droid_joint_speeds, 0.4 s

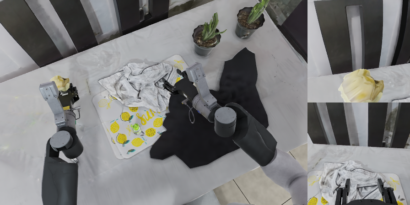R joints 1 28 -17 -122 44 41 -28, 511 -151 185, 90 19 -39, 18 -98 -8, 57. L joints -30 33 34 -86 -50 28 19, 652 216 137, 90 -13 -43, -14 -99 0, 38. Camera 194 68 973, 31 -14 -94, -42 -91 0

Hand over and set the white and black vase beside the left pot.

[0.36, 0.22, -0.39, 0.24, -0.15, -0.17, 0.65, 0.18, 0.00, 0.00, 0.00, 0.01, 0.00, 0.00, 0.00, 1.00]
